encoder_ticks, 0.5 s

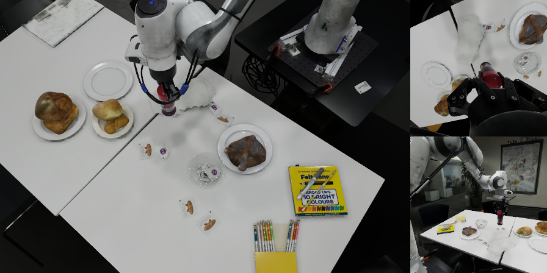R joints -18 29 5 -100 -3 129 0, 643 -156 200, -1 0 -100, 21 98 -1, 50. Camera 960 333 1037, -32 -33 -89, -72 70 0
1844,2373,2104,907,2011,3515,2043,50

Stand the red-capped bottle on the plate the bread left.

1742,2565,2061,1153,2041,3487,1987,11
